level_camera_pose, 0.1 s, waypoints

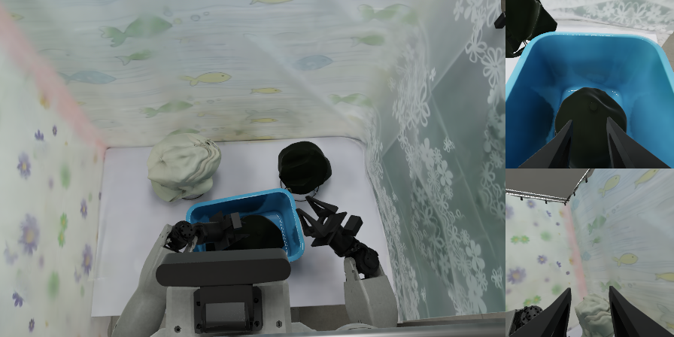R 131 972 279, -70 -43 57, 55 20 81, 40. L -22 1216 274, 80 57 19, 24 -1 -97, 35. Camera 1408, 0 93 36, 100 0 0
R533743320430457557555520581040 L495804319580557519524499403035

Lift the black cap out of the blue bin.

R533743320430457557555520581041 L501815319581558504505500400036
